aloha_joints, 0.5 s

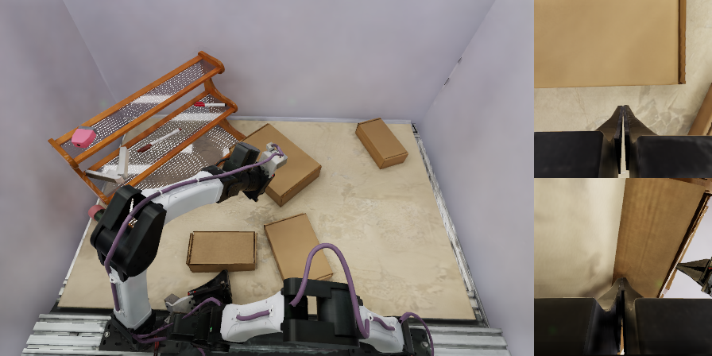R joints 89 130 80 -15 56 -32, 156 124 16, 83 23 -52, 49 17 86, 0. L joints -33 111 76 -11 8 11, 405 21 69, 49 -50 -72, -74 -67 -3, 0. Camera -89 -3 856, 56 1 -83, 3 -100 0
[-0.579, 1.939, 1.326, -0.196, 0.143, 0.200, 0.00, 1.558, 2.263, 1.391, -0.255, 0.975, -0.556, 0.00]

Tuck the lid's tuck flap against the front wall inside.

[-0.584, 1.967, 1.323, -0.211, 0.155, 0.192, 0.00, 1.558, 2.263, 1.391, -0.255, 0.975, -0.556, 0.00]
